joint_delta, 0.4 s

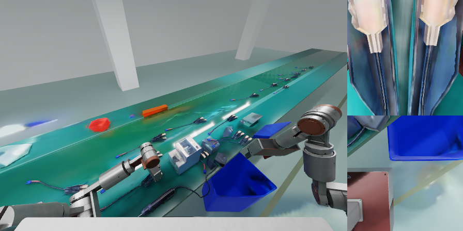R joints 139 -55 -97 -116 54 138 32, 392 -422 267, 25 1 -97, -1 -100 -1, 84. L joints -108 -95 149 -92 -14 106 -11, 405 130 21, 0 -1 -100, -77 -63 1, 75. Torso joints 112. Base. Camera 56 0 804, 78 0 -63, 0 -100 0

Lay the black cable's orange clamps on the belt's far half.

L488493494463490552492499 B500500500
